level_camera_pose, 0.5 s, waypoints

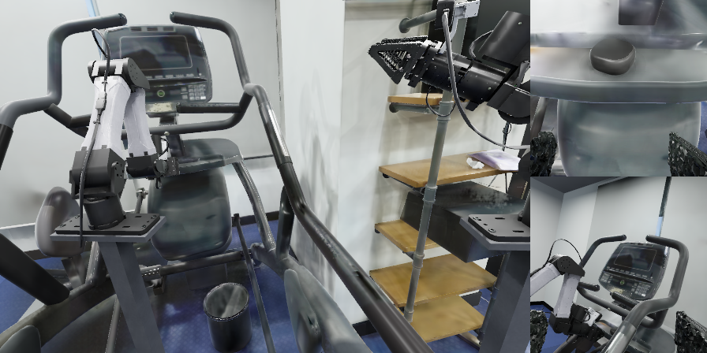R 225 -46 535, -79 -42 45, 56 -17 81, 80. L -406 282 921, -23 32 92, 97 1 24, 71. Camera 345, -2 35 94, 100 7 0
R556489384421458545556483581080 L398570480477532592597501524071

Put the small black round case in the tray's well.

R556489384421460546556483581080 L398566480475527593597500526072
